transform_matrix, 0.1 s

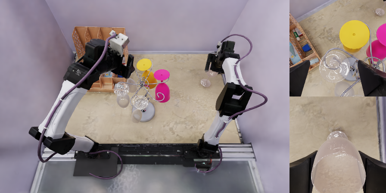R 472 -417 147, 54 -12 -83, -23 -97 -1, 69. L 319 102 393, 72 -52 -45, -58 -81 0, 88. Camera -161 11 951, 49 0 -87, 0 -100 0
right matrix: 0.811 -0.229 0.539 0.472 -0.194 -0.973 -0.121 -0.417 0.552 -0.007 -0.834 0.147; gripper: 0.069
left matrix: 0.368 -0.583 0.724 0.319 -0.264 -0.812 -0.520 0.102 0.891 0.000 -0.453 0.393; gripper: 0.088

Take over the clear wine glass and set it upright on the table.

right matrix: 0.809 -0.232 0.541 0.472 -0.198 -0.973 -0.121 -0.416 0.554 -0.009 -0.832 0.140; gripper: 0.028
left matrix: 0.367 -0.583 0.725 0.319 -0.263 -0.813 -0.520 0.102 0.892 0.001 -0.452 0.393
